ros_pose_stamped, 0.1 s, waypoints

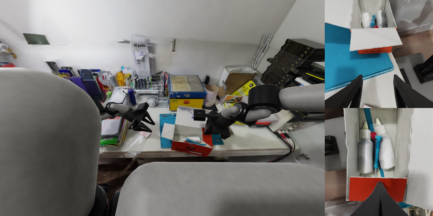R 322 -131 126, 6 29 -96, 98 -19 1, 0. L 364 116 110, -22 -81 -54, -97 26 1, 40. Base. Camera 65 62 549, 70 0 -72, 1 -100 0
right_pose: {position: {x: 0.3216, y: -0.1307, z: 0.1258}, orientation: {x: -0.763, y: -0.629, z: -0.118, w: 0.092}}
right_gripper: {position: 0.0000}
left_pose: {position: {x: 0.3636, y: 0.1160, z: 0.1097}, orientation: {x: 0.537, y: -0.694, z: 0.288, w: 0.384}}
left_gripper: {position: 0.0403}
base: {forward: 0.0000, left: 0.0000, turn_left: 0.000}

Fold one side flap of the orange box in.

right_pose: {position: {x: 0.3214, y: -0.1277, z: 0.1160}, orientation: {x: -0.764, y: -0.629, z: -0.111, w: 0.091}}
left_pose: {position: {x: 0.3653, y: 0.1091, z: 0.1061}, orientation: {x: 0.526, y: -0.692, z: 0.294, w: 0.396}}
left_gripper: {position: 0.0334}
